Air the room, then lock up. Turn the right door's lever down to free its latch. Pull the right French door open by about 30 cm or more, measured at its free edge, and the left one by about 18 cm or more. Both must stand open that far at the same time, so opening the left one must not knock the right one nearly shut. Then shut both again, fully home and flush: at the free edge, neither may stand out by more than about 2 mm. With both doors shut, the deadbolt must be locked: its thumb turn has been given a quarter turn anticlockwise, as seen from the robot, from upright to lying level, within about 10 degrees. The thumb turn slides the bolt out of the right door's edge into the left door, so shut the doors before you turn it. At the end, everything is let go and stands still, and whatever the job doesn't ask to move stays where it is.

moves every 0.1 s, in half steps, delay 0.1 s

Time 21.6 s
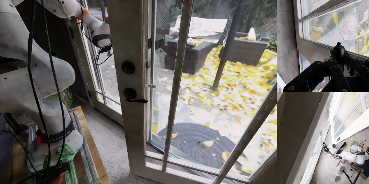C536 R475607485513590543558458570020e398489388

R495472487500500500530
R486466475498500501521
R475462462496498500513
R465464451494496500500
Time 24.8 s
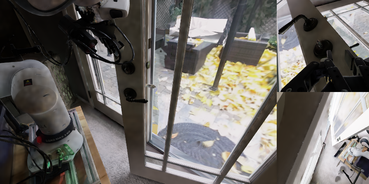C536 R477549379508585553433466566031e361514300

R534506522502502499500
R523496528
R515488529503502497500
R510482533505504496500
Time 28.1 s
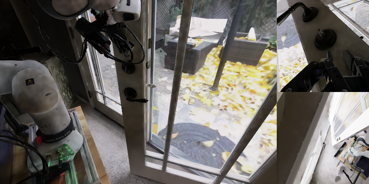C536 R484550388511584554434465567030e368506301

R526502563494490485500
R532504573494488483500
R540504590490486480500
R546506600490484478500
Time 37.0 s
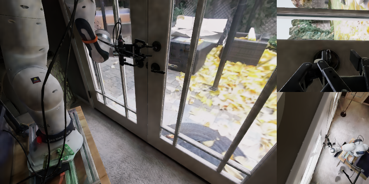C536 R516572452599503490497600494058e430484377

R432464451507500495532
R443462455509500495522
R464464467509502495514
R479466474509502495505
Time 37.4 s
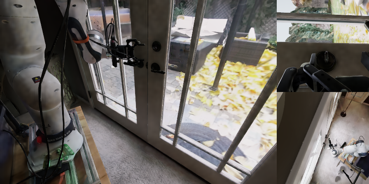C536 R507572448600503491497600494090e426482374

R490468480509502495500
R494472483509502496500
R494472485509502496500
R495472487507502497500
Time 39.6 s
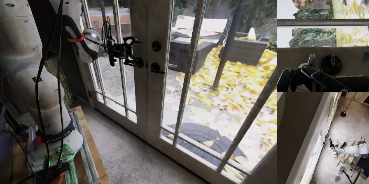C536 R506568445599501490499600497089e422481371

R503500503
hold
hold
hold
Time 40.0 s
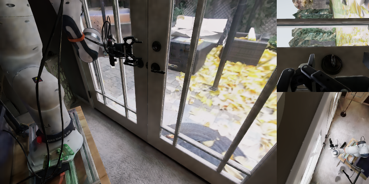C536 R506568446599501490499600498089e422481371

hold
hold
hold
hold
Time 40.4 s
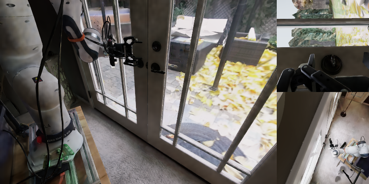C536 R506568445599501489498600498089e423481371

hold
hold
hold
hold
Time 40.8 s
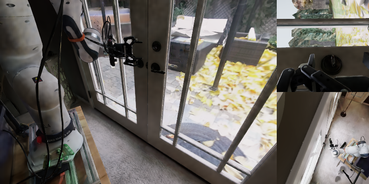C536 R506568445599501489498600498089e423481371

hold
hold
hold
hold
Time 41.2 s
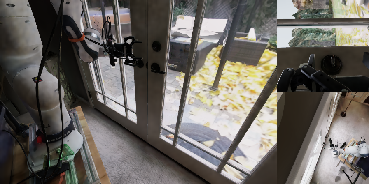C536 R506568445599501489498600498089e423481371

done
